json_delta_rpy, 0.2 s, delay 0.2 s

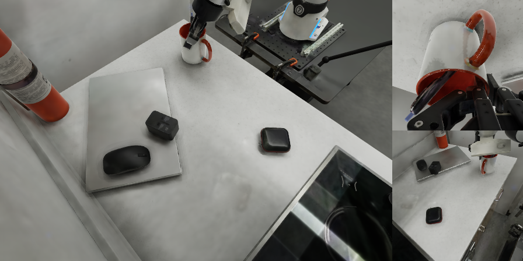R 518 -99 88, 23 -32 -92, 82 57 0, 7. Camera 861 312 530, -32 -35 -88, -74 67 0

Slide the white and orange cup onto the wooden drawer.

{"arm": {"position": {"x": 0.3, "y": -0.1, "z": -7.5}, "rotation": {"roll": 0.0, "pitch": 0.2, "yaw": -0.1}, "grip": 0.00}}
